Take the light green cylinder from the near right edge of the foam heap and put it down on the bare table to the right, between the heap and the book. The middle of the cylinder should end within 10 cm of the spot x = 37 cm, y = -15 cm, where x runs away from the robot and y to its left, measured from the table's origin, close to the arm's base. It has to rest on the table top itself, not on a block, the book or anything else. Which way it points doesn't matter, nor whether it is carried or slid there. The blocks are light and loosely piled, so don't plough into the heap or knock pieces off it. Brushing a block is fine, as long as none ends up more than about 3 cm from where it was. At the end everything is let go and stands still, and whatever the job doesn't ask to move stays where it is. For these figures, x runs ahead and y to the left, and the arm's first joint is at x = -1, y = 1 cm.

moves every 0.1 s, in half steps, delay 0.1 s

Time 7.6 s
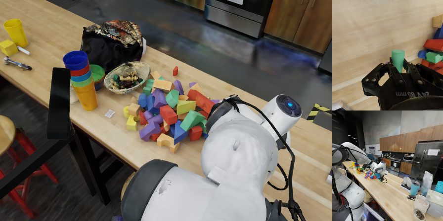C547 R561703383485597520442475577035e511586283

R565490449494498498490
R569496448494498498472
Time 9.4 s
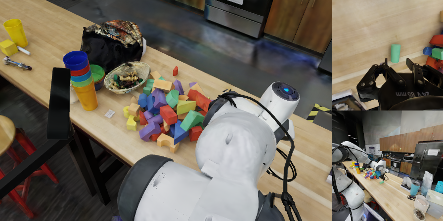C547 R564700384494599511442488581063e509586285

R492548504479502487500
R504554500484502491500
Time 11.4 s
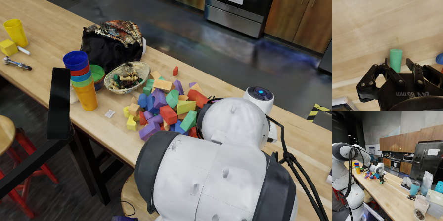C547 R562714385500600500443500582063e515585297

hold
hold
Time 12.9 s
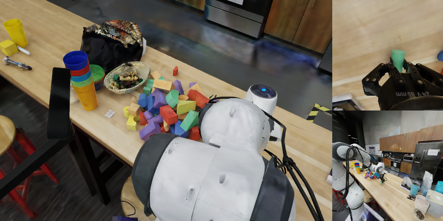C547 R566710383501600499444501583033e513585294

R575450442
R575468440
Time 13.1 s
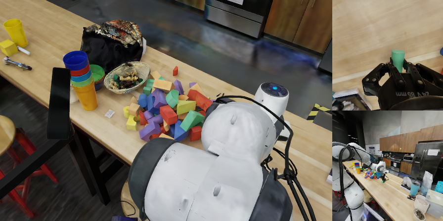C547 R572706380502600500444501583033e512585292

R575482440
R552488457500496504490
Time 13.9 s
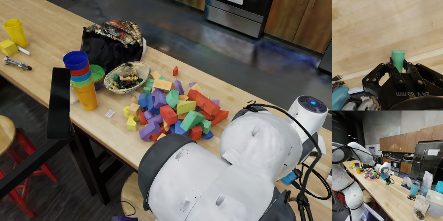C547 R589706366501600500445501583033e514585291

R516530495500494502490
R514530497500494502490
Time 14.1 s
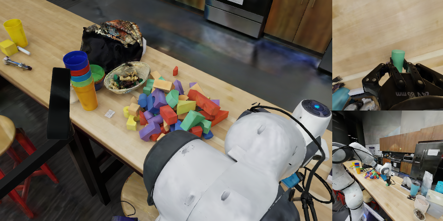C547 R591708365501600500445501583033e516585292

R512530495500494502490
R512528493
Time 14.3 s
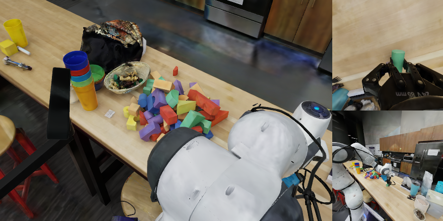C547 R591710365501600500445501583033e517585293

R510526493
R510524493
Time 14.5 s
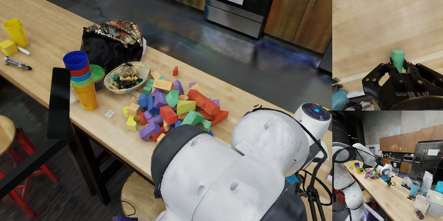C547 R592711365501600500445501583033e518585294

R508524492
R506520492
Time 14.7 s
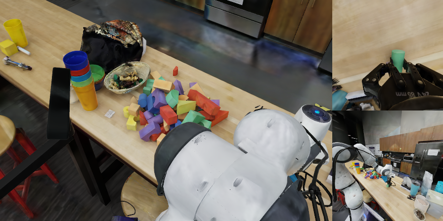C547 R593713365501600500445501583033e519585295

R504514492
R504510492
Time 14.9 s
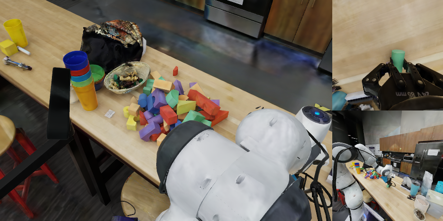C547 R593714365501600499444501583033e520585296

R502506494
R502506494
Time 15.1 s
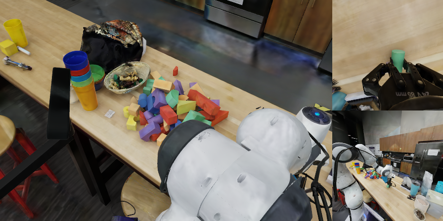C547 R593714365501600499444501583033e520585296

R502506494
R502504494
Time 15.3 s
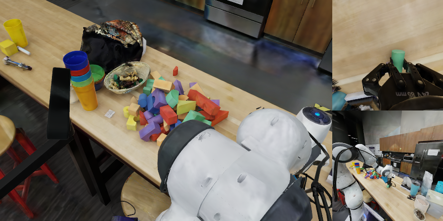C547 R593714365501600499444501583033e520585296

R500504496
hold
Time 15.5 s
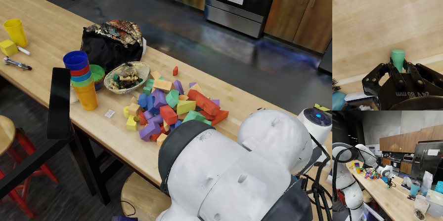C547 R594715364501600500443501582033e520585296

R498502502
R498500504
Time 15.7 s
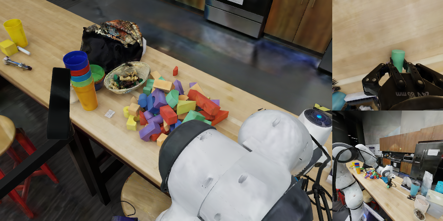C547 R594715363500600500443501582033e520585296

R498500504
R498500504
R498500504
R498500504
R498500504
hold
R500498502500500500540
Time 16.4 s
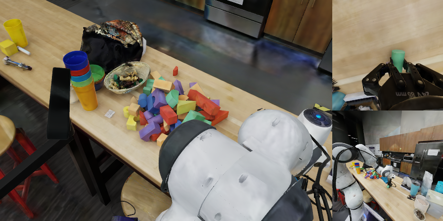C547 R594715364500600500442501582033e520585296

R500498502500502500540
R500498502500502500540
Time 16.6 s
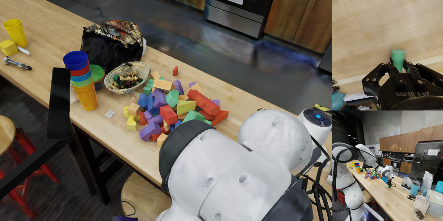C547 R593715364500600500442501582038e520585296

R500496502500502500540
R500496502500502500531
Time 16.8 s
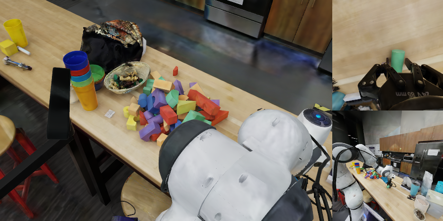C547 R593715364500600500442501582063e520585296

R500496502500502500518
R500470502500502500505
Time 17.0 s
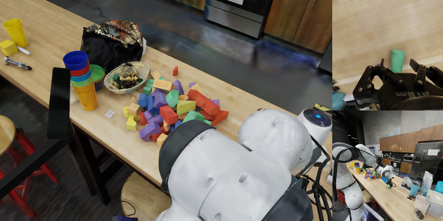C547 R593715364500600500442501582085e520585296

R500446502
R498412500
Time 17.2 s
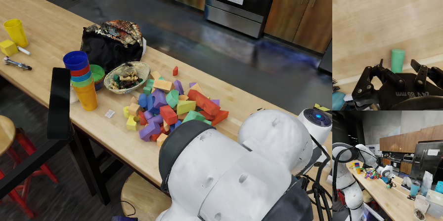C547 R594714364501600500442501582087e520585296

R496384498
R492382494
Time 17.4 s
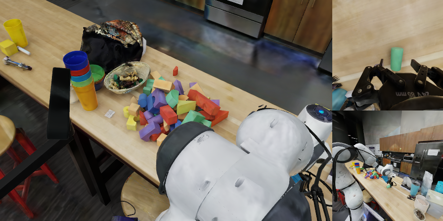C547 R594710365500600500443500582087e519585294

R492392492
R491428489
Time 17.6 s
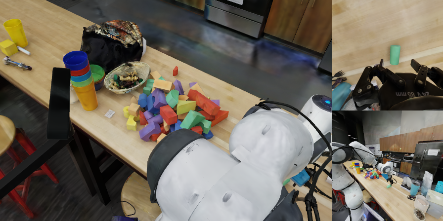C547 R595701365500600500443500582087e516585291

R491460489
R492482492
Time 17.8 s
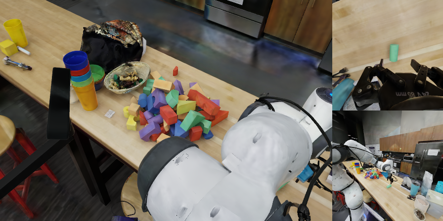C547 R594696365501600501443500582087e513586288

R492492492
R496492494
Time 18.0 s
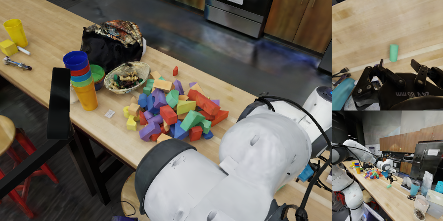C547 R594695365501600501443500582087e512586287

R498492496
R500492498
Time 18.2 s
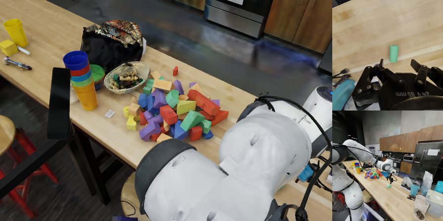C547 R593695364500600500443500582087e512586287

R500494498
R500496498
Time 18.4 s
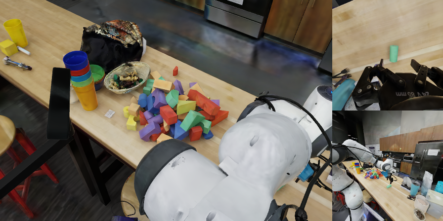C547 R593695364500600500443500582087e512586287

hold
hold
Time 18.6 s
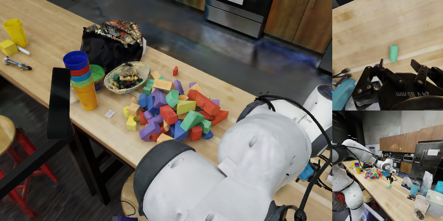C547 R593694364500600500443500582087e512586287

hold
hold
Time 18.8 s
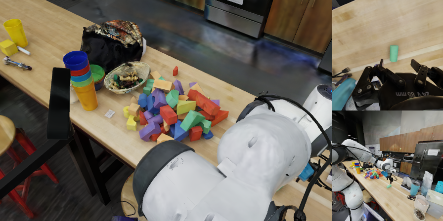C547 R593694364500600500443500582087e512586287

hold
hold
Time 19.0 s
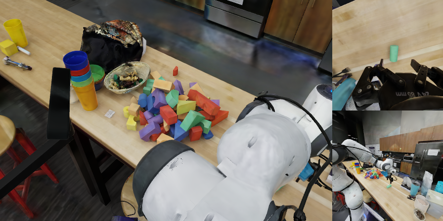C547 R593694364500600500443501582087e512586287

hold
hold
